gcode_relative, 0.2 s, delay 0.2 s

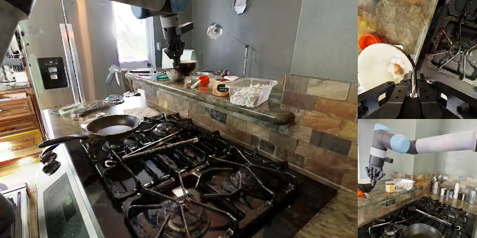R 729 270 295, 24 8 -97, -91 -32 -25, 5. Camera 172 -536 392, 53 77 -35, 82 -57 -1

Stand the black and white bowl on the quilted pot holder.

G91 G1 X-30.9 Y36.9 Z-10.4 A-0.1 B-0.4 C1.8 S0.1
